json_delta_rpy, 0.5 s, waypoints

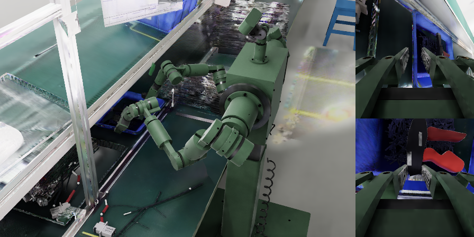R 602 -168 48, 40 2 -91, 5 -100 -1, 33. L 652 4 79, 54 -48 -69, -1 -82 57, 30. Camera -249 1455 1273, 31 -77 -56, -93 -37 0

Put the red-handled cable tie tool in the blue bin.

{"right": {"position": {"x": 2.4, "y": 0.4, "z": -9.2}, "rotation": {"roll": 0.1, "pitch": 0.1, "yaw": 0.0}, "grip": 0.60}, "left": {"position": {"x": 0.0, "y": 0.1, "z": -0.2}, "grip": 0.34}}
